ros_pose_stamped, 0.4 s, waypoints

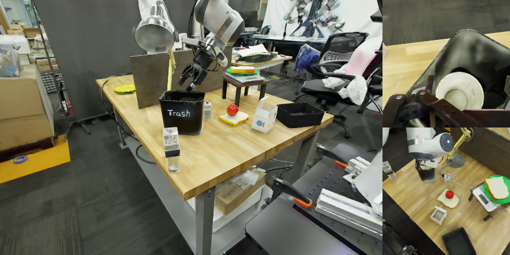R 668 149 199, 15 66 -74, 98 -21 1, 88. Camera 24 571 445, 71 -51 -49, -59 -81 -2
pose: {position: {x: 0.6677, y: 0.1490, z: 0.1986}, orientation: {x: -0.725, y: -0.587, z: -0.282, w: 0.223}}
gripper: {position: 0.0882}

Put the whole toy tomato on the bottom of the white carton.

pose: {position: {x: 0.6396, y: 0.1148, z: 0.2253}, orientation: {x: -0.722, y: -0.592, z: -0.278, w: 0.224}}
